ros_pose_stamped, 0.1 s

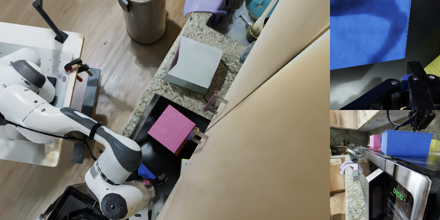R 642 -321 347, 32 16 -93, 55 77 32, 0. Camera 643 -263 1517, -2 17 -99, 99 14 0
pose: {position: {x: 0.6415, y: -0.3208, z: 0.3467}, orientation: {x: 0.311, y: 0.933, z: 0.130, w: 0.126}}
gripper: {position: 0.0000}

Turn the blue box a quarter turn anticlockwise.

pose: {position: {x: 0.6268, y: -0.2707, z: 0.3441}, orientation: {x: 0.330, y: 0.939, z: 0.069, w: 0.068}}
gripper: {position: 0.0004}
